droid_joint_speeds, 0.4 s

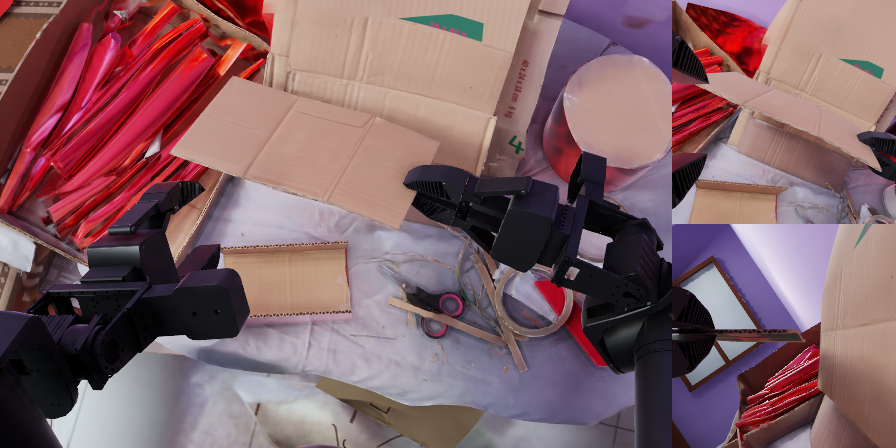R joints -14 -10 2 -56 -146 78 -40, 406 -27 204, 25 97 -4, -55 11 -83, 3. L joints 8 68 -26 -164 1 75 -12, 328 183 263, 63 -25 -74, -77 -30 -56, 57. Camera 152 27 1177, 20 2 -98, 12 -99 0

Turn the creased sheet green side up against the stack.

[0.21, -0.14, 0.29, -0.38, -0.54, -0.52, -0.20, 1.00, -1.42, -0.24, -1.46, 0.07, -0.37, 0.42, -0.32, 0.44]
